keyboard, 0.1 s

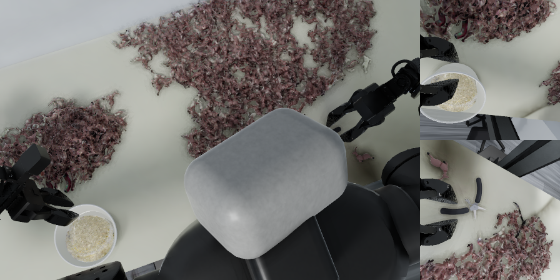R 315 1147 226, -45 84 -31, -57 0 82, 30. L -326 1101 28, 51 85 -14, 51 -43 -75, 32. Camera 1162, 0 98 18, 100 0 0

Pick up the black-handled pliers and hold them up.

R> f1 s1 x30
